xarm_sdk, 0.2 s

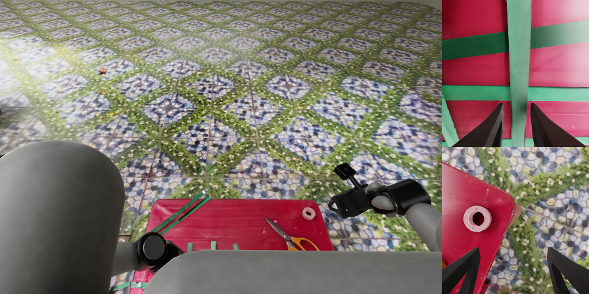R 425 -317 103, 40 17 -90, 41 -91 1, 66. L 218 159 18, 0 1 -100, 0 100 1, 25. Base. Camera 63 60 733, 69 1 -72, 1 -100 0
right.set_servo_cartesian([424.8, -317.4, 103.2, 179.5, -25.8, 24.7])
right.set_gripper_position(619)
left.set_servo_cartesian([218.3, 159.1, 18.3, 179.7, -0.2, -179.8])
left.set_gripper_position(240)
base.move(0.0, 0.0, 0.0)

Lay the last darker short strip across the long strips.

right.set_servo_cartesian([424.8, -317.5, 103.3, 179.4, -25.9, 24.7])
right.set_gripper_position(620)
left.set_servo_cartesian([219.3, 156.8, 20.6, 180.1, 0.0, -179.8])
left.set_gripper_position(253)
